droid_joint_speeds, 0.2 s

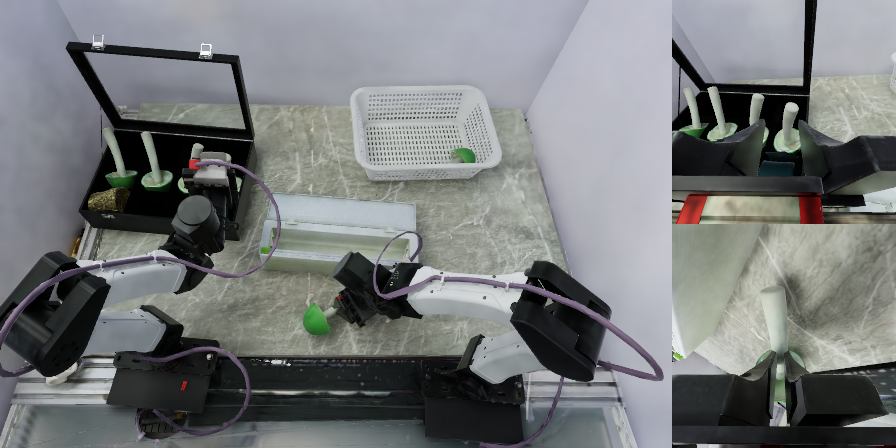R joints 64 81 36 -23 9 112, 126 -33 41, 30 27 -91, -70 -59 -40, 9. L joints -27 69 16 55 -36 6, 341 248 189, 99 16 2, 16 -98 -9, 43. Camera -191 -28 939, 50 2 -87, 8 -100 2

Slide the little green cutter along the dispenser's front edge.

[0.01, 0.02, -0.03, 0.05, 0.00, 0.01, 0.96, -0.06, -0.18, 0.01, -0.18, -0.08, -0.01, 0.51]
